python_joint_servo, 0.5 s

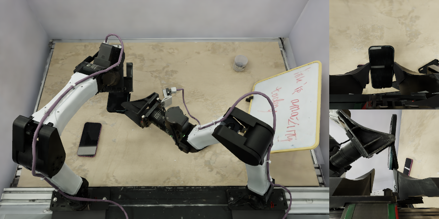R joints 55 112 47 66 2 88, 278 139 173, 61 79 0, 3 -3 -100, 58. L joints -22 93 77 -40 -8 -18, 372 179 162, 56 -7 -83, -3 -100 6, 75. Camera -157 11 957, 48 0 -88, 0 -100 0
right.servo_j([0.954, 1.956, 0.824, 1.148, 0.042, 1.530])
right.gripper.move(0.058)
left.servo_j([-0.379, 1.615, 1.350, -0.701, -0.147, -0.311])
left.gripper.move(0.075)

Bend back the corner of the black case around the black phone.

right.servo_j([0.955, 1.952, 0.830, 1.152, 0.044, 1.530])
right.gripper.move(0.057)
left.servo_j([-0.400, 1.587, 1.320, -0.708, -0.155, -0.318])
left.gripper.move(0.058)
